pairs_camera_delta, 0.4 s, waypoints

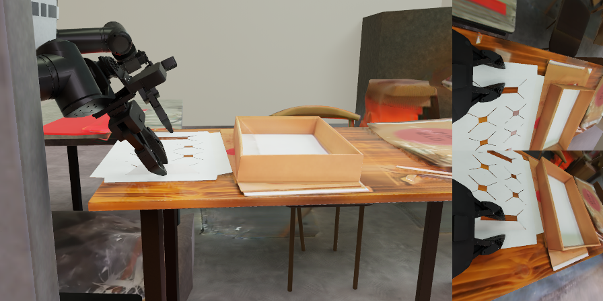R -143 36 958, 48 72 49, 7 53 -85, 41. L -182 -68 1369, 51 86 2, 9 -3 -100, 40. Camera 292, 0 -97 -25

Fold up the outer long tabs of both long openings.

R: position x=-1 y=+7 z=-6 rotation rx=-1.4 ry=+0.2 rz=+0.2 grip=-3 | L: position x=+6 y=+7 z=-16 rotation rx=+14.8 ry=+0.2 rz=+0.7 grip=+15
